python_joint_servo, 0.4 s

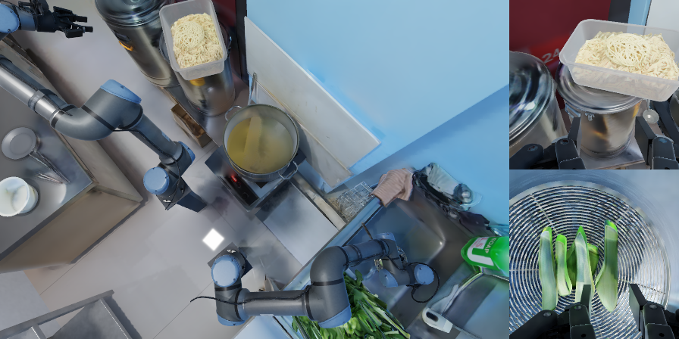R joints -121 -151 -60 -59 90 43, 620 -787 56, 0 0 -100, -97 -26 0, 36. L joints 14 -109 -51 -138 41 124, 199 826 656, 81 -11 -58, -14 -99 0, 50. Camera 182 -223 1510, 16 19 -97, 77 -64 0
right.servo_j([-2.120, -2.640, -1.043, -1.026, 1.576, 0.744])
right.gripper.move(0.036)
left.servo_j([0.248, -1.899, -0.887, -2.413, 0.711, 2.167])
left.gripper.move(0.050)

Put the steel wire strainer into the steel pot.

right.servo_j([-2.110, -2.600, -1.071, -1.034, 1.563, 0.760])
